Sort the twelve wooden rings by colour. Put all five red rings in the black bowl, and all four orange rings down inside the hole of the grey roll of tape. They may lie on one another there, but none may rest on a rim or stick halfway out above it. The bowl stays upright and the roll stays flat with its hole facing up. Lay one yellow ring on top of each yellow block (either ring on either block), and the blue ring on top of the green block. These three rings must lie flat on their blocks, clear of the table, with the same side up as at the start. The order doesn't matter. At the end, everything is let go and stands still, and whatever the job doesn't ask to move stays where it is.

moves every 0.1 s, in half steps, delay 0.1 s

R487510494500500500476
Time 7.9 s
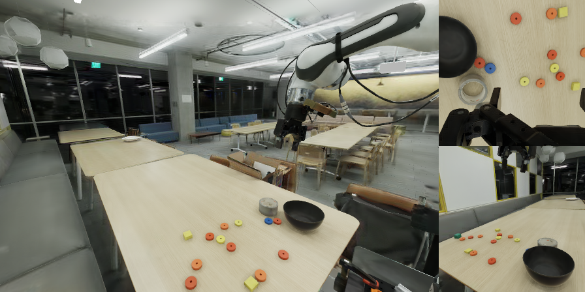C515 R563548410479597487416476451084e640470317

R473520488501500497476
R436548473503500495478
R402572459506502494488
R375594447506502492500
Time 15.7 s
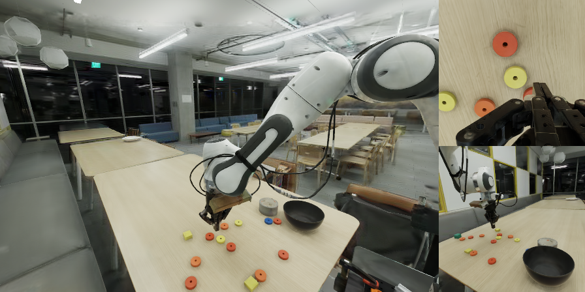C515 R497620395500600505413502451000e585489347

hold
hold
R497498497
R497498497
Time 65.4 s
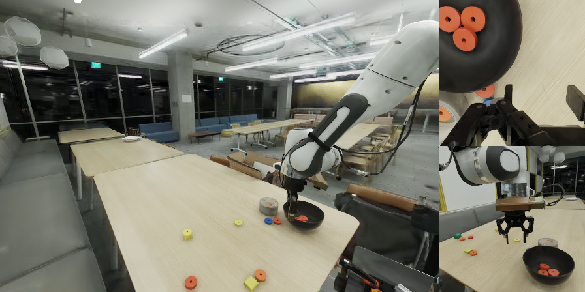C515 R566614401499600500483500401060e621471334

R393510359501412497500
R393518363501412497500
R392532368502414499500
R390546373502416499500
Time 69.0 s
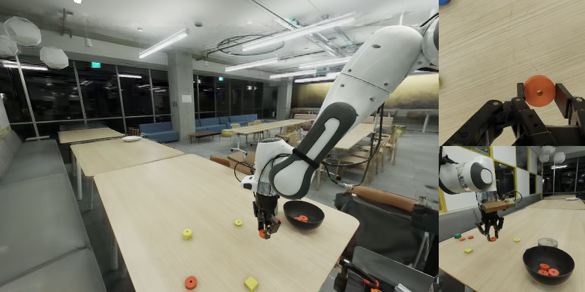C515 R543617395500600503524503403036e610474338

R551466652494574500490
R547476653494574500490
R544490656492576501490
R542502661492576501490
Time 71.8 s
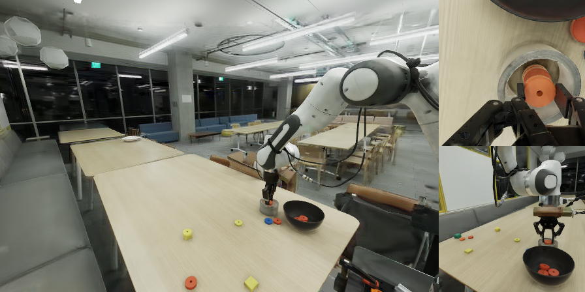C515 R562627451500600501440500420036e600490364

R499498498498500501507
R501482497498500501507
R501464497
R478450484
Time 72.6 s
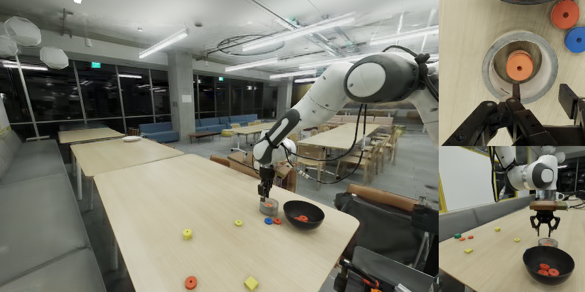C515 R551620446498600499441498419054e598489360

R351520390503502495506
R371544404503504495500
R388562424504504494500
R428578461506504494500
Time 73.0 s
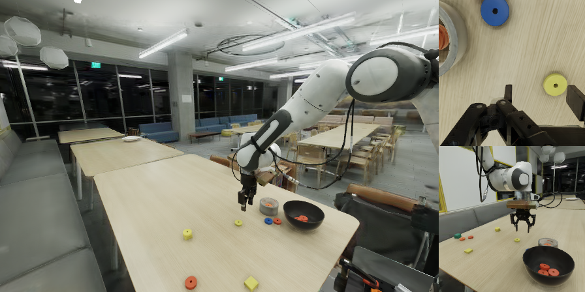C515 R527623428498600497441496419060e591490357

R456590487507504496500
R484578508509504495500
R496562518508504497500
R499534517508504497500
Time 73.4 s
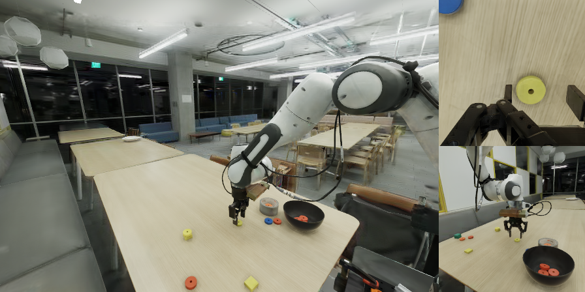C515 R522635424500600497441497419060e585495358

R497514516506502498500
R498500513506502500500
R499496511506502500500
R501498508506502498500
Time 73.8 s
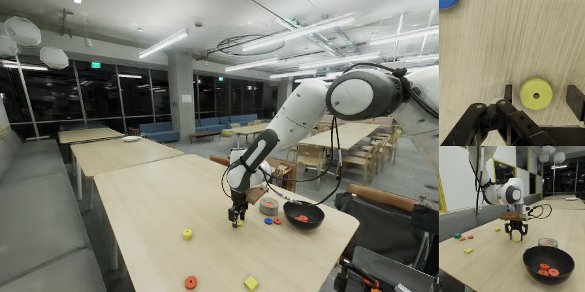C515 R521637425500600497441498419060e583498359

R503498508506502498500
R502500506506502498500
R502500506
hold
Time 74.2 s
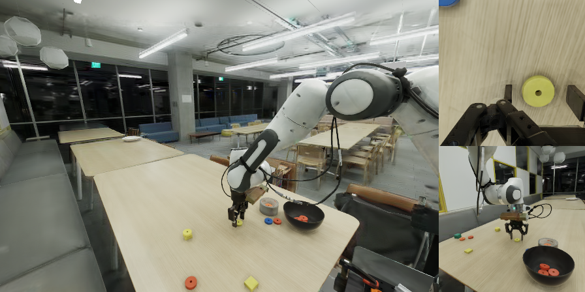C515 R521637426500600499440499420060e583498359

hold
R503502497
R503502497
R503502497
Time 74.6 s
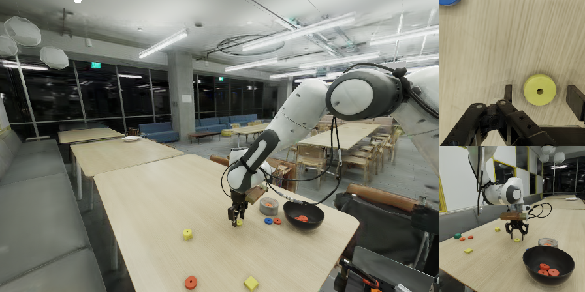C515 R521637426500600500440500420060e583498359

R503502497
hold
hold
hold
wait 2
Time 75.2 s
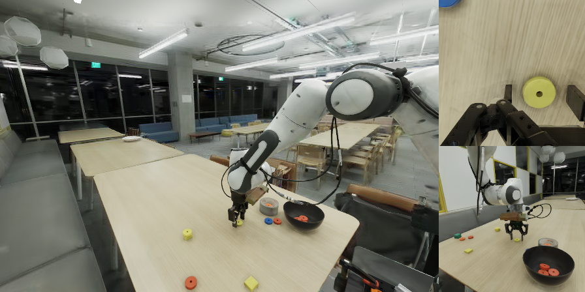C515 R522637426500600500440500420060e583498359

hold
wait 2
R500498500500500500460
R499498498500500500460
R499498498500500500460
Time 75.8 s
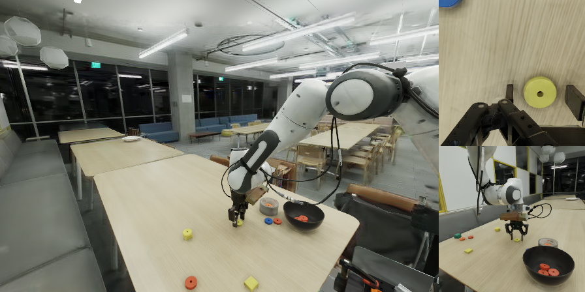C515 R522637426501600500440500420048e583498359

R501496497500500500460
R502480499500500500462
R502464499500500500465
R502438474500500500465
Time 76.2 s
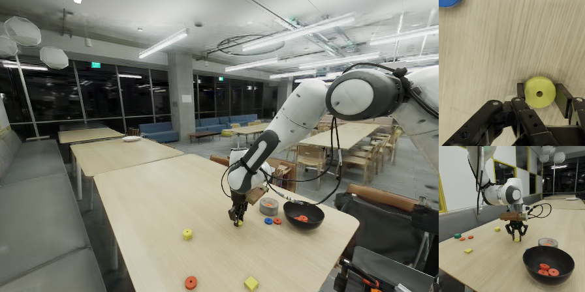C515 R521637426500600501440501420036e584496358

R506414447498500501465
R511408395
R519410350
R526428320
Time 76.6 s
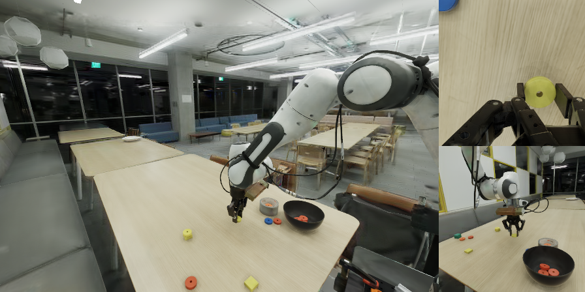C515 R519627418499600502440501420036e588490352

R531442304
R533460303
R532470308
R530486315
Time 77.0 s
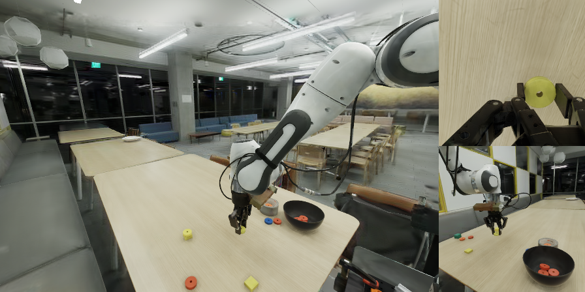C515 R521621389501600500440500420036e595480340

R528496320
R523512342
R520524365
R515542413
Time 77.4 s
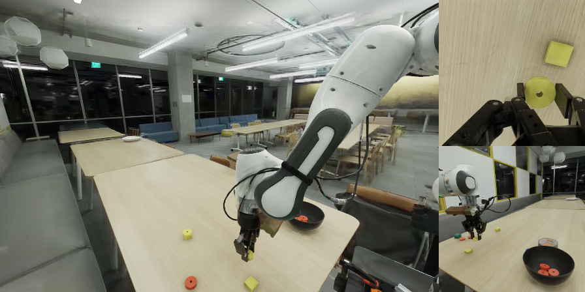C515 R524624363501600500440500420036e599477332

R509554453
R504550486
R498546501
R493532504
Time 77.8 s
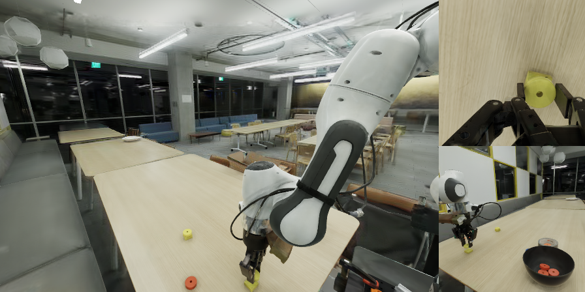C515 R526630356500600500440500420036e597477331

R491518505
R489508506
R489502506
R489502506
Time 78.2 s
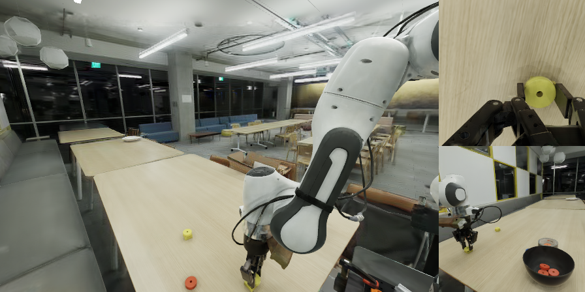C515 R526633356500600500440500420036e595479332

R491502505
R494504502
hold
hold
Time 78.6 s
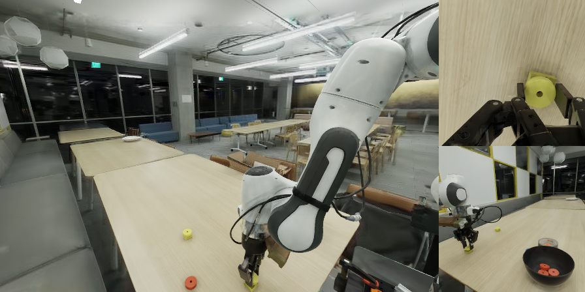C515 R525633357500600500440500420036e594479332

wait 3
R502498499
R502498499
hold
R502498499
hold
R502496499500500500517
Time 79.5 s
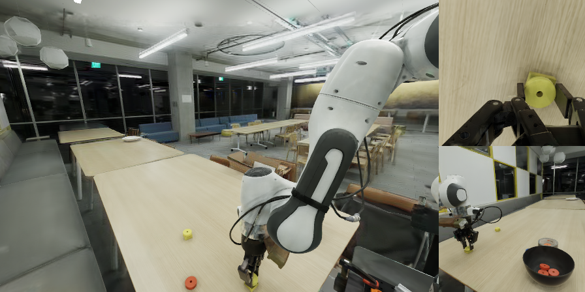C515 R525633357500600500440500420036e594479333

R502496499500500500517
R502480499500500500525
R502464499500500500518
R481446494500478500509
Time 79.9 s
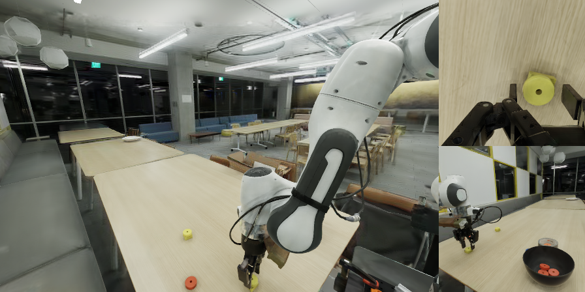C515 R524633357500600500440500420060e594479332

R459434486500456500500
R432438479500428500500
R411450473500410500500
R400468473499398498500
